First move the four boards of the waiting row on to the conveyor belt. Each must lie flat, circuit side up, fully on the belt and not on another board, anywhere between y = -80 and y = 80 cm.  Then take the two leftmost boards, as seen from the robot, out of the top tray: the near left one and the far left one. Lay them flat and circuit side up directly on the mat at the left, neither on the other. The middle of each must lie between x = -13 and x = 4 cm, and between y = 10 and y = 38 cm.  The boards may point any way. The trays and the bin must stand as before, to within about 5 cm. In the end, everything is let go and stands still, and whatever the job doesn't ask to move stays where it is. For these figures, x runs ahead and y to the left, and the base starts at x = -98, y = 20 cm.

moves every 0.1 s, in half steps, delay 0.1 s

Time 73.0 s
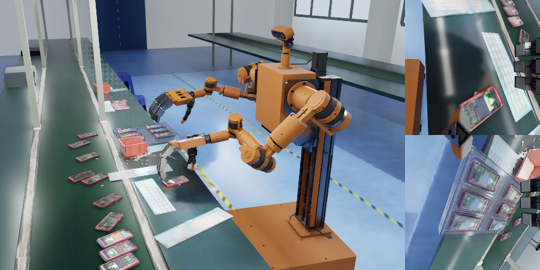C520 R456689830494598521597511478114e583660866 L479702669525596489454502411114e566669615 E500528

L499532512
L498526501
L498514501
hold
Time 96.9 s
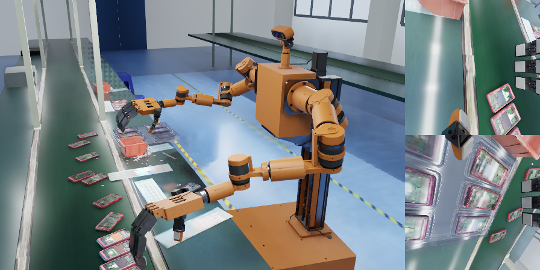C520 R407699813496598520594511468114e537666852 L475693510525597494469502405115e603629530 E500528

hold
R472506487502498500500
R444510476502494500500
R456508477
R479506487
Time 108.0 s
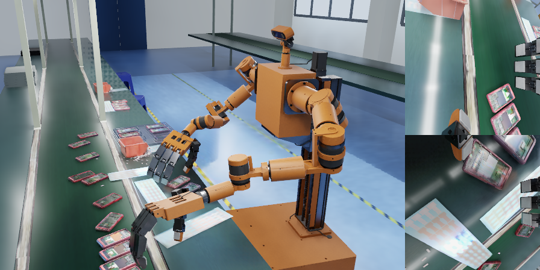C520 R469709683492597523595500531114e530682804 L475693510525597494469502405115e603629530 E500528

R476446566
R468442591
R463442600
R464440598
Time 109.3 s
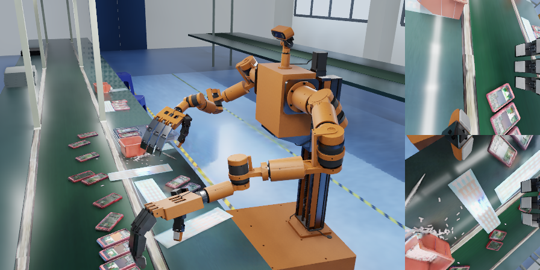C520 R458688714492597523595501531114e522671828 L474693510525597494469502405115e602629530 E500528

hold
hold
hold
hold
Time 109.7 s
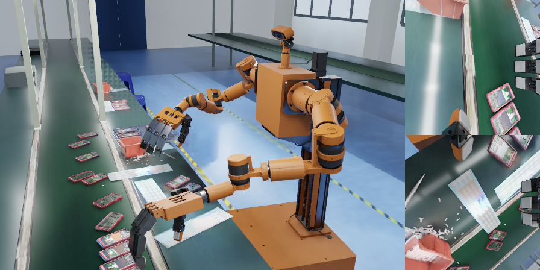C520 R458688714492597523595501531114e522671828 L474693510525597494469502405115e602629530 E500528

hold
hold
hold
hold
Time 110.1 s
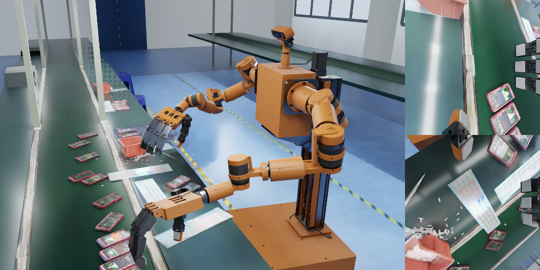C520 R458688714492597523595501531114e522671828 L474693510525597494469502405115e602629530 E500528

hold
hold
hold
hold
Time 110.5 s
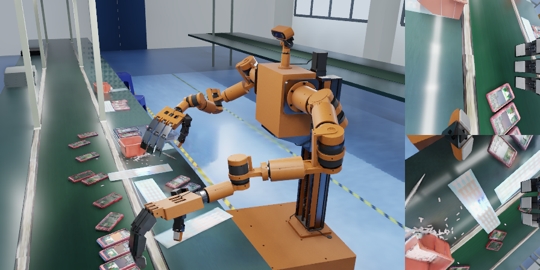C520 R458688714492597523595501531114e522671828 L474693510525597494469502405115e602629530 E500528

done
